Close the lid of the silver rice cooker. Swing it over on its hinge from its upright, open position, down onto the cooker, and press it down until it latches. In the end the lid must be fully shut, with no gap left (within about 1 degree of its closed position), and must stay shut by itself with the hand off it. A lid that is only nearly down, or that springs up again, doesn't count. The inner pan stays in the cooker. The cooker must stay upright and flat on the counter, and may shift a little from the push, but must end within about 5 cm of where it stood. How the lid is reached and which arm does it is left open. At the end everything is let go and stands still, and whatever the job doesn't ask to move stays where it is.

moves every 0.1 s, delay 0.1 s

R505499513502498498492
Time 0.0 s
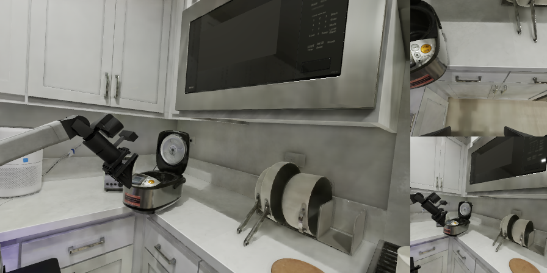C503 R437561423551568553571501430074

R511498526505496497492
R520496551509493493500
R529497571512490492500
R534498586515488490500
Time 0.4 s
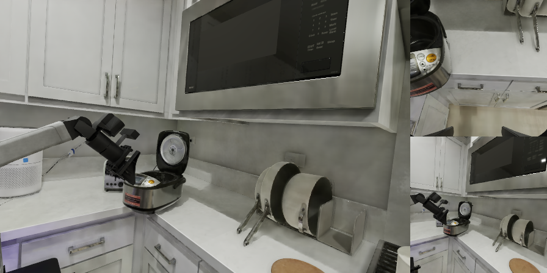C503 R438559427552564557573501431067

R536496590517488489500
R535493590518488488500
R534489591519489487500
R533489591519489487500
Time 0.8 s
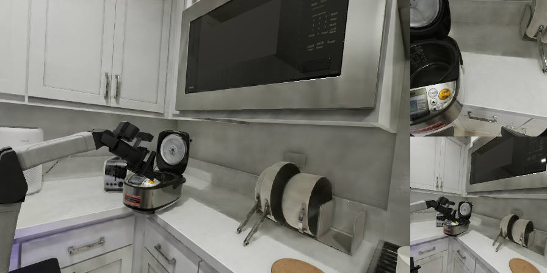C503 R450561456550549571581503441066

R532491591519490487500
R530496590518491487500
R529501589518492488500
R526511587516493490500
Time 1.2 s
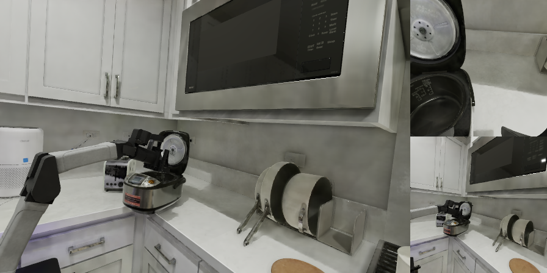C503 R460560484548529583586502449066

R525520584514494491500
R518538566506496496500
R512554548499497500500
R505554526494499504500
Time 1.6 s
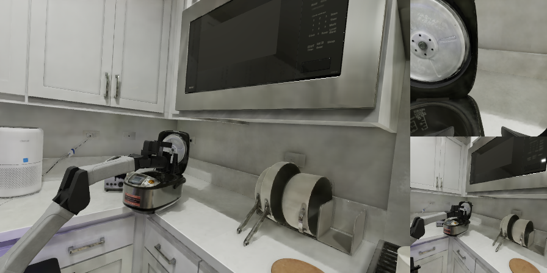C503 R468566509545514588589501454066

R503546513492499504500
R501539505492500504500
R500538502491500505500
R499536502492500505500
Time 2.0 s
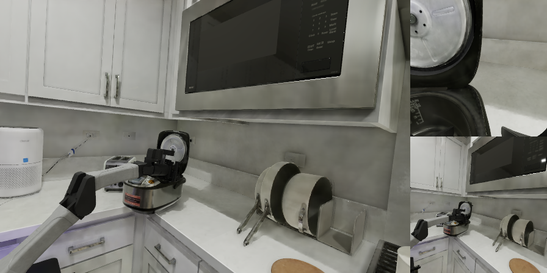C503 R468575513544518588589501455066

R499536502492500505500
R499534503493500504500
R499534503493500504500
R499534503493500504500
R499534503493500504500
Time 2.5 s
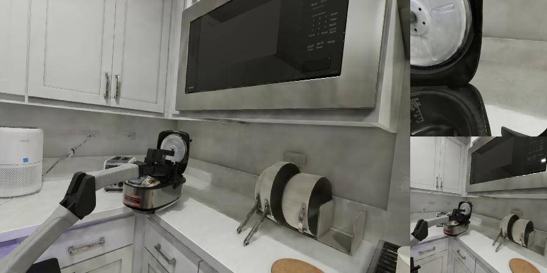C503 R468576512544519588589501455066

R499532503493500504500
R500527502494500504500
R500519500496500503500
R500515499496500502500
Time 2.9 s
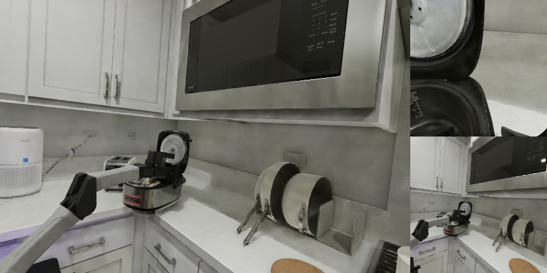C503 R468580513543522587589502455066

R501515499496500502500
R501507500499498501460
R502498500501497499460
R499484490500507501460
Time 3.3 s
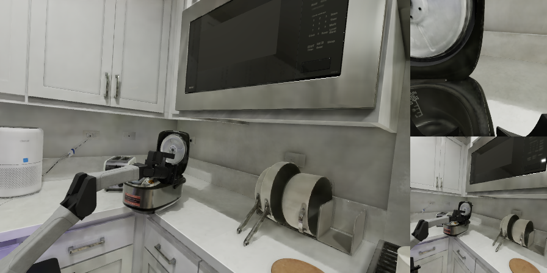C503 R468580513543522587590502455043

R498471479498519502478
R493469470498529503479
R491467462498536503480
R484464461502534501482
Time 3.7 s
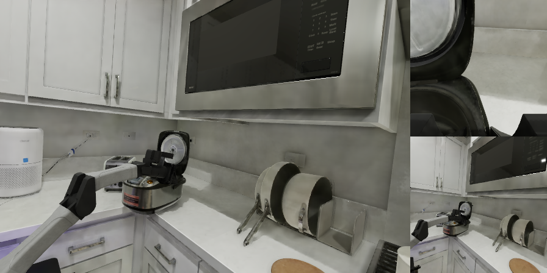C503 R469581511554526580583500444030

R484462455504536499482
R485464450504535498482
R487467447504534498490
R488468446504534497490
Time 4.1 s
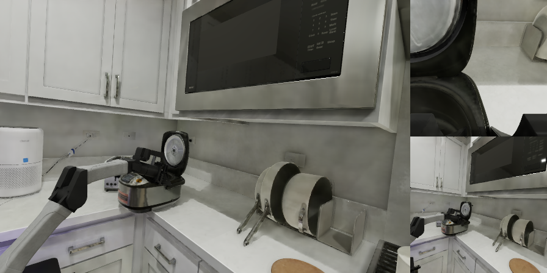C503 R461581504573531562565498424030

R488468446504535497490
R492474453502531496490
R496481459501528496490
R501480464502522496490
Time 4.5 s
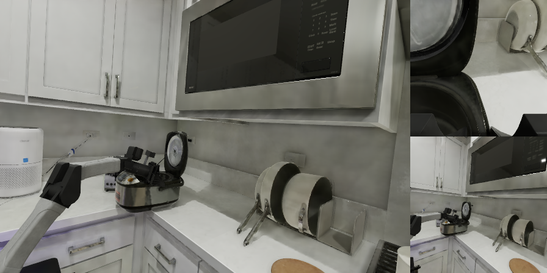C503 R456581498583531546550496413030

R505480467502518497490
R506479470502516497490
R507479471502514497490
R507479471502514497490
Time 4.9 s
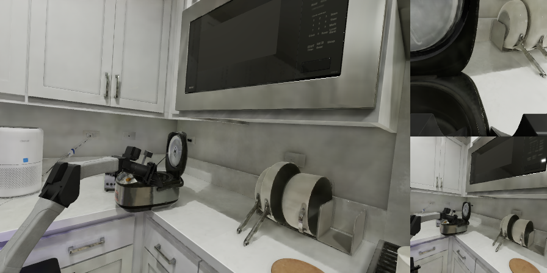C503 R454581496586530541544496410030

R508479472502514497490
R508479472502514497490
R507479473502513497490
R506480476502511497490
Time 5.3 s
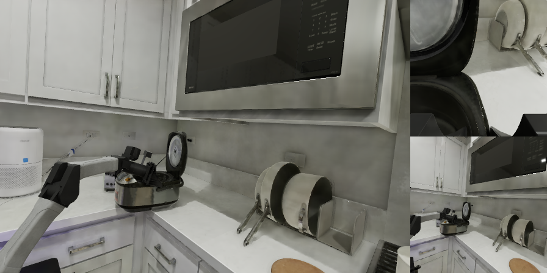C503 R453581495587531539542496409030

R507480477502510497490
R508480479501509496490
R508480482501508496490
R509481484501506496490
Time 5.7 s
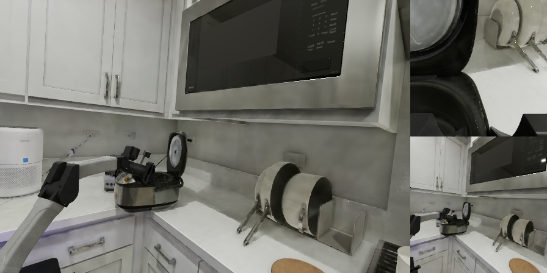C503 R453582493588531535538496408030

R509481486501505496490
R509481487501505496490
R510481488502505496490
R510481488502504496490
R510481488502504496490
R510481488501504496490
R510481489501504496490
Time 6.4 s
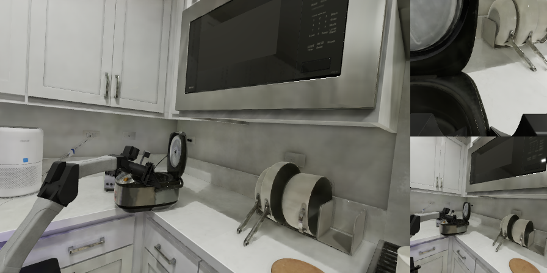C503 R452582492589532534537496407030

R510481489502504496490
R505479494504502498524
R500477500507500500524
R500460501507499499521
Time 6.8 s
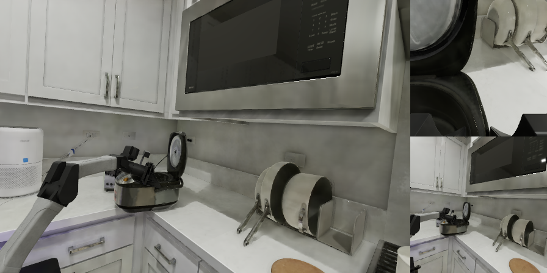C503 R452582492589532533536496407032

R499445511510494498500
R501435515512491493500
R505435514513489489500
R508444511512485488500
